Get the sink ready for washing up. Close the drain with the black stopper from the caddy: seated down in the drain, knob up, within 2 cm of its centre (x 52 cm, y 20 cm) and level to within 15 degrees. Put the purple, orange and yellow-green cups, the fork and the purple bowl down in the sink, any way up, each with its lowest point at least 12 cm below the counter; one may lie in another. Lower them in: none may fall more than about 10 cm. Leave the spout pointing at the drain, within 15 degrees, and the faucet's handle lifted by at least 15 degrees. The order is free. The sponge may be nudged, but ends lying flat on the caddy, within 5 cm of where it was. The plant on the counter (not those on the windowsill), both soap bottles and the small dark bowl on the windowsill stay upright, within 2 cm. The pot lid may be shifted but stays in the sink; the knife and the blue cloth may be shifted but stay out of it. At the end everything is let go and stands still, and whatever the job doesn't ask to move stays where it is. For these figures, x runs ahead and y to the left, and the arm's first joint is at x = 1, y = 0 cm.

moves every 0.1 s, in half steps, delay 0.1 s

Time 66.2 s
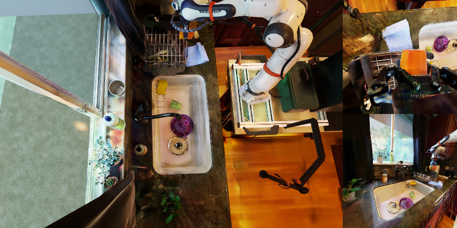C578 R522749428510598484490484402068e614654377

R536514343525492487490
R533514347525490487490
R529526351529488486490
R528538357534486486490
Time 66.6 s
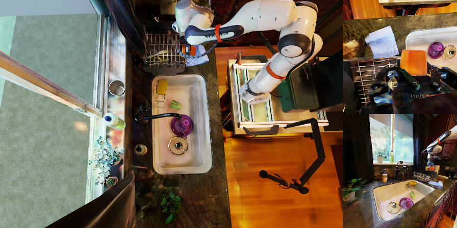C578 R526752400517598490493491401068e621650365

R526566372544480484490
R523590386550476482490
R518618413551474484490
R508640434550474485490
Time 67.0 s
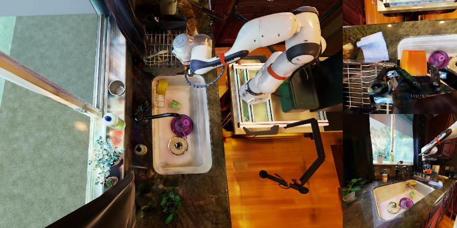C578 R531762377527596511502511401068e622650359

R495658463538478493490
R483672480528482499490
R475678497515488505490
R474676507508492509490
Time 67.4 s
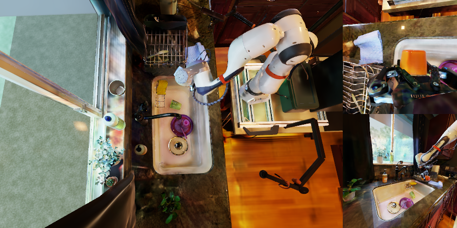C578 R535785369528590532512529405068e612653360

R471674511505496511490
R472672513504496514490
R473672510502496515490
R473672505501496516490
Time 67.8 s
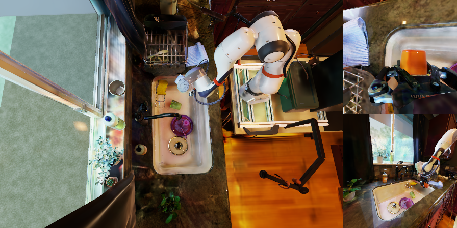C578 R535810370524591534511532406068e596661366

R473668503501496513490
R471662502501496513490
R465644501502496511490
R464628499503496508490
